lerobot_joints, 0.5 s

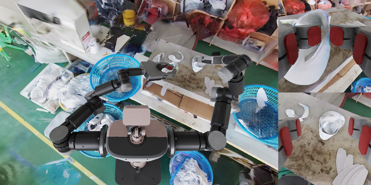R joints 6 69 -123 89 48 -124 -144, 546 -461 197, 66 0 -75, 0 -100 0, 106. L joints -159 -120 152 -58 -41 44 -17, 513 -262 118, 35 -85 -39, -91 -40 6, 9. Camera -165 -9 1028, 47 0 -88, 0 -100 0
{"right_j1.pos": 6.2, "right_j2.pos": 69.0, "right_j3.pos": -122.8, "right_j4.pos": 89.1, "right_j5.pos": 48.3, "right_j6.pos": -124.3, "right_j7.pos": -144.5, "right_grip.pos": 100, "left_j1.pos": -159.4, "left_j2.pos": -119.9, "left_j3.pos": 151.5, "left_j4.pos": -57.9, "left_j5.pos": -40.6, "left_j6.pos": 44.1, "left_j7.pos": -17.0, "left_grip.pos": 9}

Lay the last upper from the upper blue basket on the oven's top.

{"right_j1.pos": 6.3, "right_j2.pos": 68.9, "right_j3.pos": -122.8, "right_j4.pos": 89.3, "right_j5.pos": 48.2, "right_j6.pos": -124.2, "right_j7.pos": -144.5, "right_grip.pos": 100, "left_j1.pos": -159.4, "left_j2.pos": -121.1, "left_j3.pos": 151.7, "left_j4.pos": -54.6, "left_j5.pos": -41.5, "left_j6.pos": 41.5, "left_j7.pos": -15.9, "left_grip.pos": 8}
